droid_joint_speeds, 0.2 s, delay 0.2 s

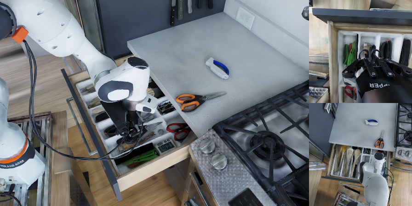R joints 3 7 4 -147 -5 144 -10, 396 36 -62, -18 -8 -98, -34 94 -2, 27. Camera 376 -559 798, 14 64 -75, 98 -21 0

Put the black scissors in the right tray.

[0.00, 0.09, 0.00, 0.01, -0.02, 0.08, 0.02, 1.00]
